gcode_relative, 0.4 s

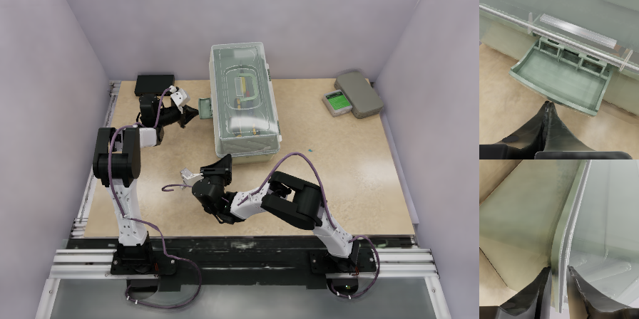R 319 53 107, 99 0 -16, 16 1 99, 14. L 525 168 104, 56 -81 -18, -83 -56 -7, 0. Camera -161 15 972, 48 -1 -88, -1 -100 0

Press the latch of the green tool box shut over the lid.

T1 G91 G1 X-0.7 Y0.5 Z0.0 A0.0 B0.0 C0.0 S0.0
T2 G91 G1 X0.5 Y-1.3 Z0.6 A0.3 B0.6 C0.5 S0.0
